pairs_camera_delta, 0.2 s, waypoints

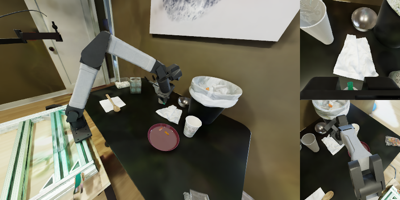R 92 12 625, 30 43 85, 80 37 -47, 8. Camera 514, 6 -82 -56

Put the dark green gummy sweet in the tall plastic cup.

position x=-16 y=-84 z=+9 rotation rx=+5.1 ry=+7.3 rz=-0.4 grip=-6
